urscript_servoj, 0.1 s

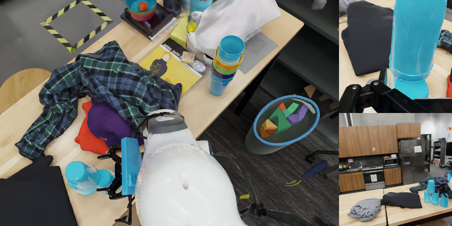R joints -60 6 17 -156 83 114 18, 91 393 144, -64 65 -40, 70 71 2, 88. Camera 123 149 909, 30 26 -92, 65 -76 0
servoj([-1.0543, 0.0963, 0.2928, -2.7272, 1.4572, 1.9946, 0.3109])
rq_move(1)

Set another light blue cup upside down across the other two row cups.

servoj([-1.1211, 0.0316, 0.2215, -2.7566, 1.3743, 1.8955, 0.1287])
